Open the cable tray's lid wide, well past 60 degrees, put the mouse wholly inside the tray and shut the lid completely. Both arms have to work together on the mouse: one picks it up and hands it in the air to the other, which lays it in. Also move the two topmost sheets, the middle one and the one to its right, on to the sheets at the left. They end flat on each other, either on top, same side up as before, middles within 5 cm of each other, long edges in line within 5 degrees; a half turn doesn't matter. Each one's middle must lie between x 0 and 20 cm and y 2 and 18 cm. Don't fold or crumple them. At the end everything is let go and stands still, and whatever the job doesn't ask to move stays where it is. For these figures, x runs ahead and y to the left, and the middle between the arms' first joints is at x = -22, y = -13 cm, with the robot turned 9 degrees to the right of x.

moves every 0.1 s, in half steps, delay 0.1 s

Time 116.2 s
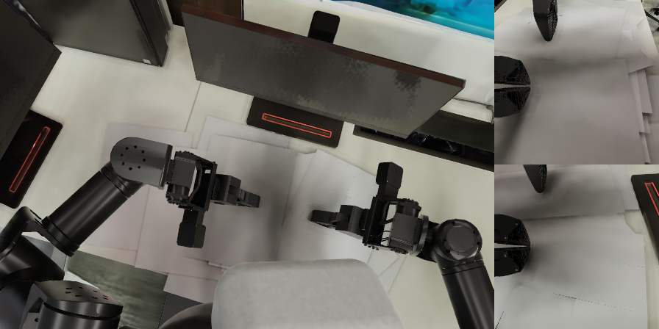C578 R532778281444581516578558478000e599707202 L504776287557582489420558516000e407704248

R505506497 L536502489
R505506497 L529504493
R505506497 L521504495
R505506497 L516504496
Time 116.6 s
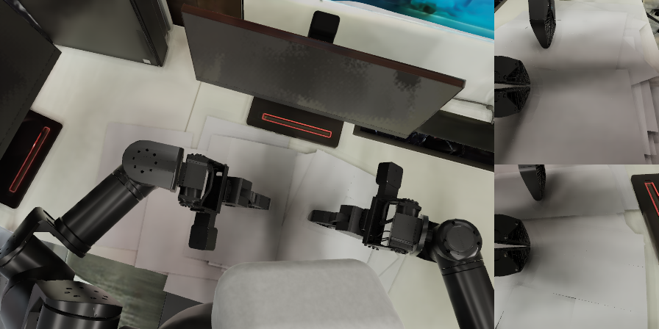C578 R532778281444581516578558478000e599707202 L510776285557581489420558517000e410706248

R505506497 L515504494
R505506497 L515504494
R505506497 L515502494
R505506497 L514502497
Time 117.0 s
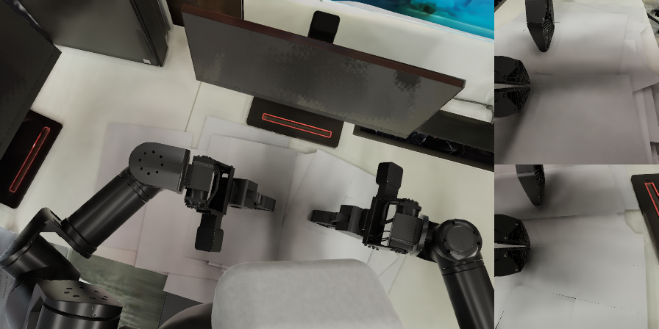C578 R532778281444581516578558478000e599707202 L512776285557581489420558517000e412707248

R505506497 L508502498
R505506497 L503502497
R505506497
R505506497
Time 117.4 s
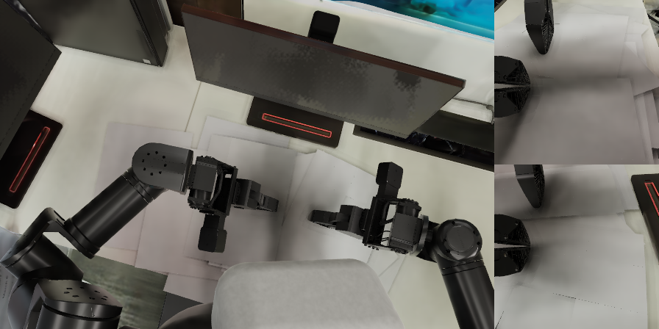C578 R532778281444581516578558478000e599707202 L513776284557581489420558517000e413708248

R505506497
R505506497
R505506497
R505506497
R505506497
R505506497 L500504500
R505506497 L500504500
R505506497 L500504500
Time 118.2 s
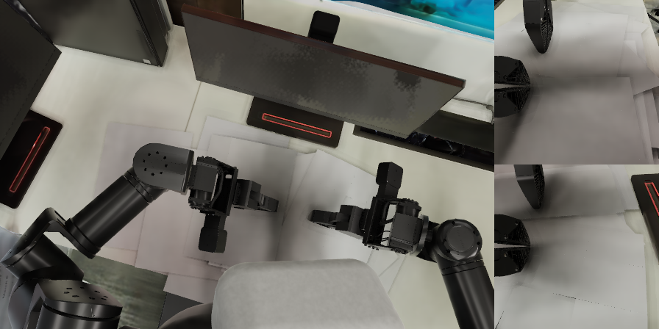C578 R532778281444581516578558478000e599707202 L513777284557582489420558517000e413708248

R505506497 L500504500
R505506497 L500506500
R505506497 L502504500
R505506497 L500504500
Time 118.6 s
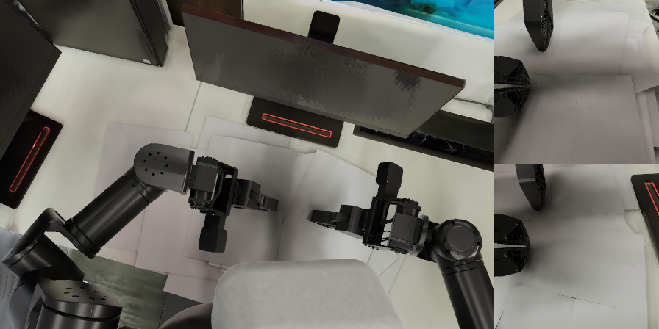C578 R532778281444581516578558478000e599707202 L514778285557582489420558517000e413708248

R505506497 L500506498
R505506497 L500500500
R505506497
R505506497
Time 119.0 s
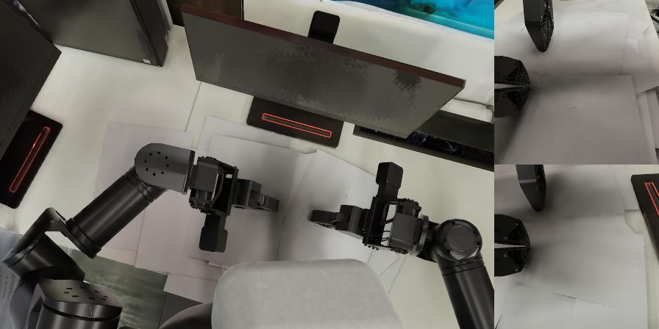C578 R532778281444581516578558478000e599707202 L514778285557581489420558517000e413708249

R505506497
R505506497 L500502500
R505506497 L500504500
R505506497
R505506497
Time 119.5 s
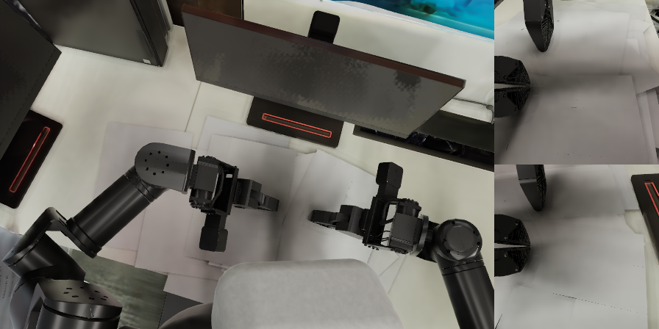C578 R532778281444581516578558478000e599707202 L514778285557581489420558517000e413708249

R505506497
R505506497
R505506497
R505506497
R505506497
R505506497
R505506497 L490502500
R505506497 L478500503
R505506497 L459502508
R505506497 L445502512
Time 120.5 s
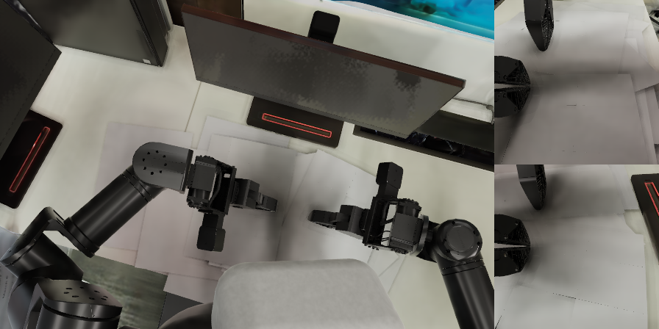C578 R532778281444581516579558478000e599707202 L511778285558581488421559517000e411707249

R505506497 L440504515
R505506497 L440504515
R505506497 L440504515
R505506497 L437504514
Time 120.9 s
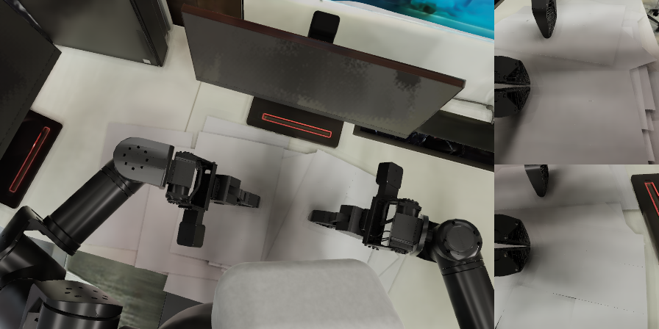C578 R532778281444581516579558478000e599707202 L501778287558581488421559517000e405703249

R505506497 L441504513
R505506497 L450504513
R505506497 L459504510
R505506497 L475504506
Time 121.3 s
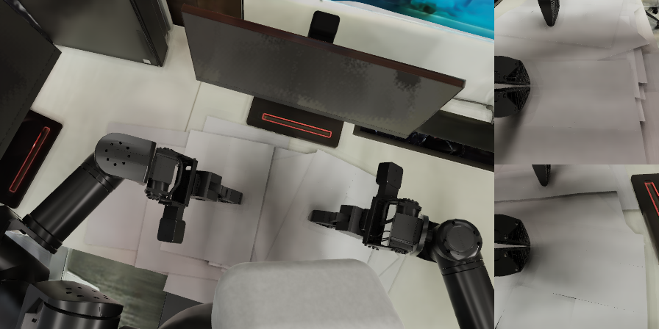C578 R532778281444581516579558478000e599706202 L492778289557581488421559517000e401700249

R505506497 L479504505
R505506497 L479502505
R505506497 L477504506
R505506497 L479504505
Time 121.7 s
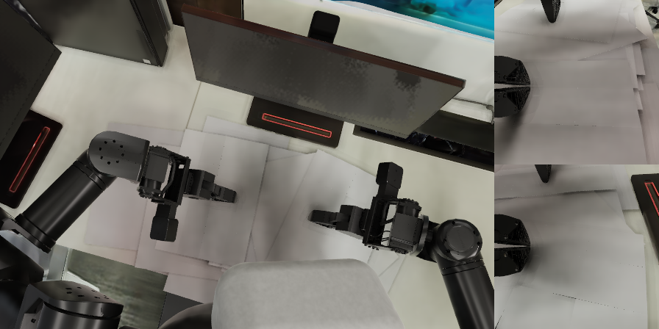C578 R532778281444581516579558478000e599706202 L489778290558581488421559517000e399698249

R505506497 L479504505
R505506497 L479504505
R505506497 L479504505
R505506497 L484504504
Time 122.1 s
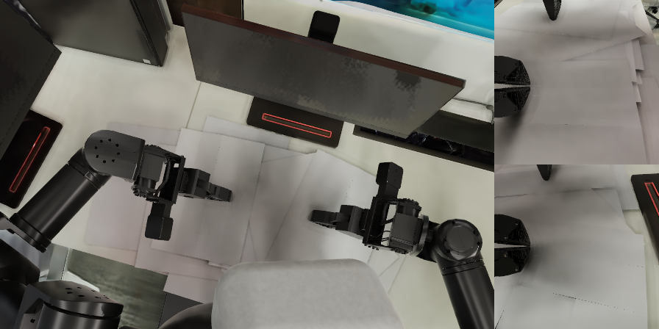C578 R532778281444581516579558478000e599706202 L487778290558581488421559517000e398697249

R505506497 L488504503
R505506497 L492504502
R505506497 L492504502
R505506497 L500500500500500500500
R505506497
R505506497
R505506497
R505506497
R505506497
R505506497
R505506497
R505506497
R505506497
R505506497
R505506497
R505506497 L500488500
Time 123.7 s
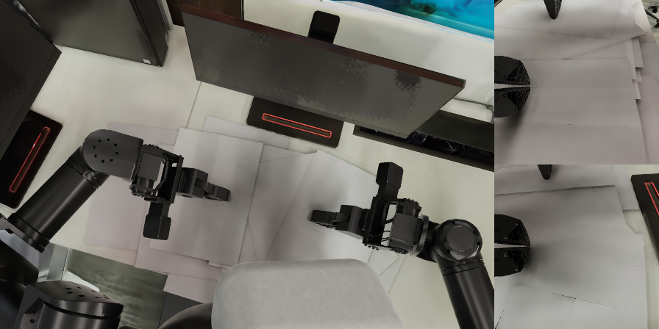C578 R532778281444581516578558478000e599706202 L486778290558581488421559517000e398697249

R505506497 L500474500
R505506497 L522476497502500510500
R505506497 L546486495505500521500
R505506497 L565488486505502519500
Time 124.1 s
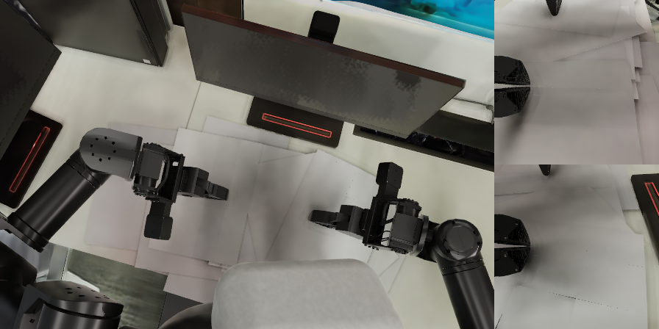C578 R532778281444581516579558478000e599706202 L487777291548587490415549517000e399698249

R505506497 L560488485504502516500
R505506497 L547490488503502514500
R505506497 L541492490502502508500
R505506497 L533496494501502504500
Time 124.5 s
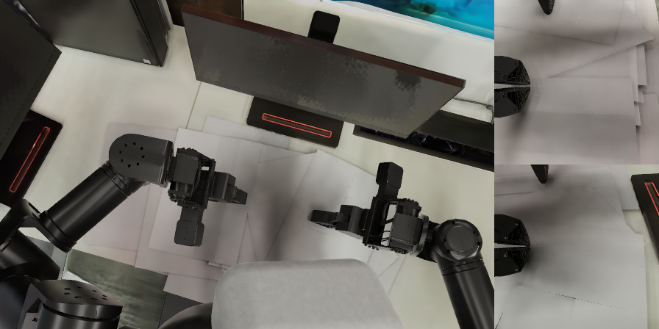C578 R532778281444581516579558478000e599706202 L495776289538592492409538518000e406703250

R505506497 L528498495
R505506497 L524498496500500502500
R505506497 L519498495
R505506497 L523498494500500502500
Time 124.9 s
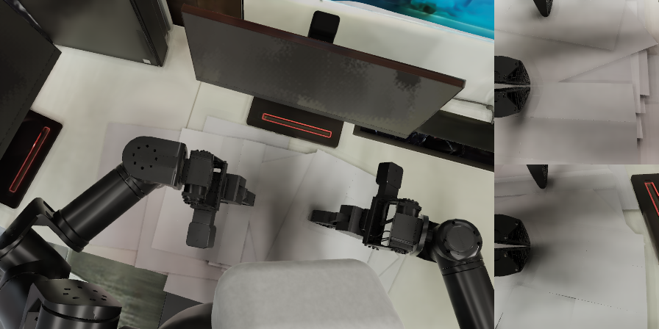C578 R532778281444581516579558478000e599706202 L498777288535593493408536518000e409705251

R505506497 L524498496
R505506497 L520496497500502500500
R505506497 L510496498
R505506497 L508494498
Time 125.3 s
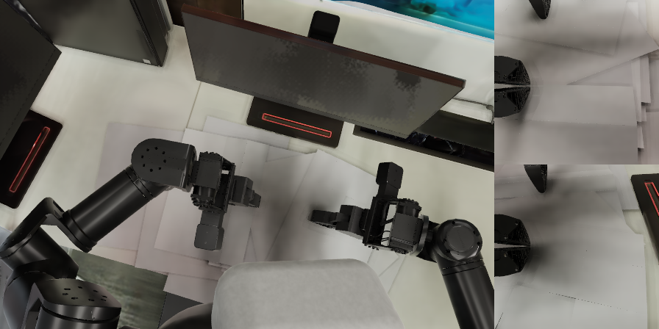C578 R532778281444581516579558478000e599706202 L500777288533594493408533519000e411706252

R505506497 L508494498
R505506497 L508496498
R505506497 L508494498
R505506497 L506496499
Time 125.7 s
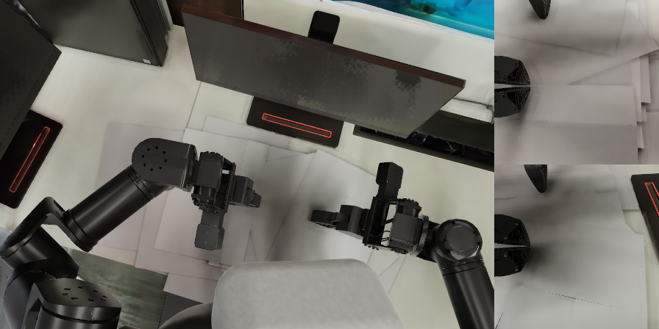C578 R532778281444581516579558478000e599706202 L501777287533594493408534519000e411706252

R505506497 L504498499
R505506497 L504498499
R505506497
R505506497
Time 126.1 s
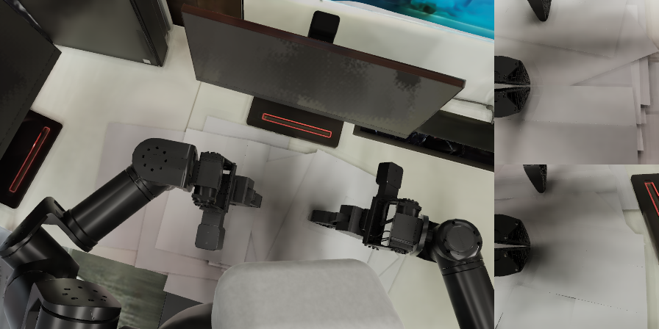C578 R532778281444581516579558478000e599706202 L501777287534594493408534519000e412706252

R505506497
R505506497
R505506497 L504500499
R505506497 L510498500
R505506497 L514498499
R505506497 L510500498
R505506497 L510502498
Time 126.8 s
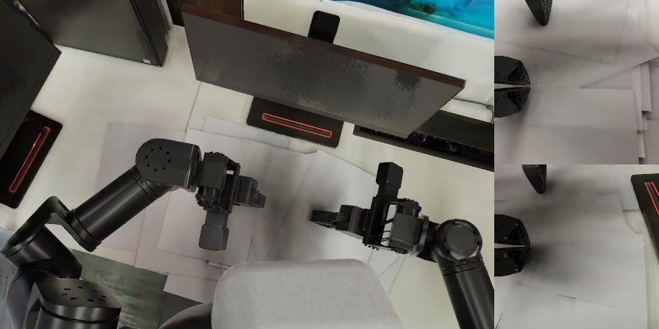C578 R532778281444581516579558478000e599706202 L504776287534594493408535519000e413706252

R505506497 L510502498
R505506497 L510502498
R505506497 L504504499
R505506497 L500506500
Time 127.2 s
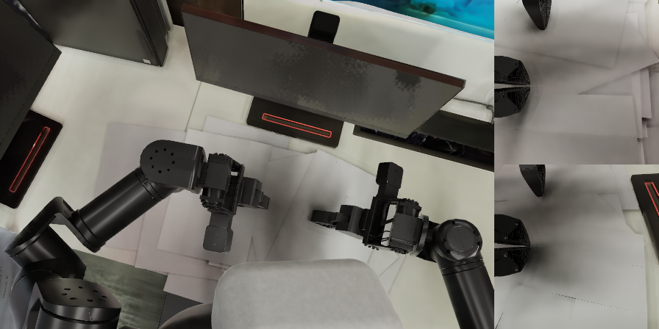C578 R532778281444581516579558478000e599706202 L505776286534594493408535519000e414707252

R505506497 L498506500
R505506497 L498506500
R505506497 L498508500
R505506497 L498508500
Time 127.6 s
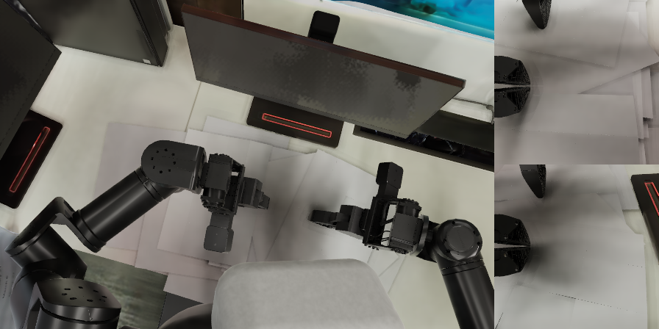C578 R532778281444581516579558478000e599706202 L505777287534594493408534519000e414707252

R505506497 L500508500
R505506497 L500508498
R505506497 L498506499
R505506497 L498502499
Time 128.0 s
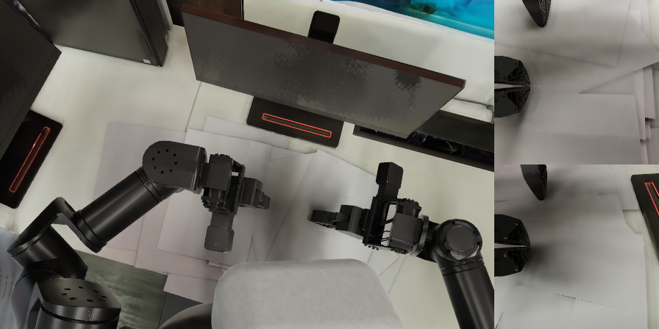C578 R532778281444581516579558478000e599706202 L505778287534594493408535519000e415707252

R505506497
R505506497
R505506497
R505506497
R505506497
R505506497
R505506497
R505506497
R505506497 L486502503
R505506497 L477504506
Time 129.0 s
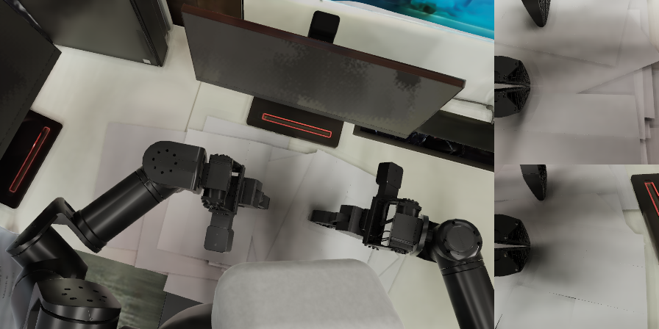C578 R532778281444581516579558478000e599706202 L505778286534594493408535519000e414707252

R505506497 L461504510
R505506497 L453502512
R505506497 L451502512
R505506497 L453504512
